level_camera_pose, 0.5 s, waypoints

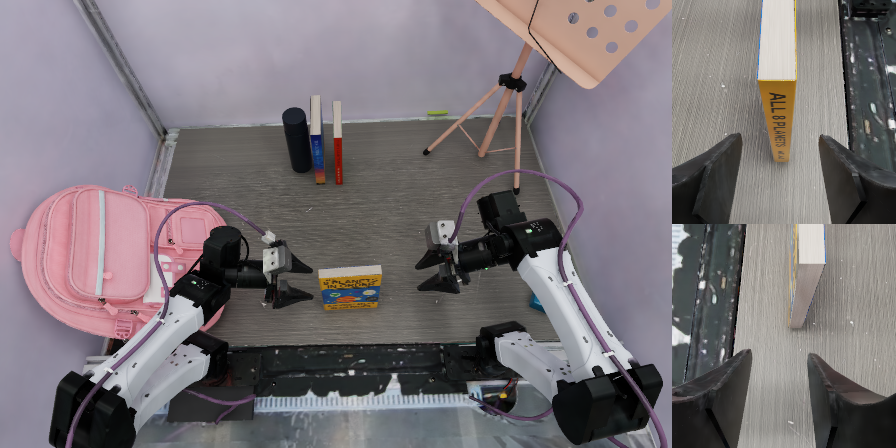R 143 756 323, -89 46 -4, -5 -2 100, 42. L -89 802 331, 96 26 7, 7 -1 -100, 52. Camera 964, -3 86 51, 100 4 0
R536689331411546496495498600042 L478701333596526507507499400052

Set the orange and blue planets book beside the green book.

R549695342421556525531502595059 L489701335596526507507500400012
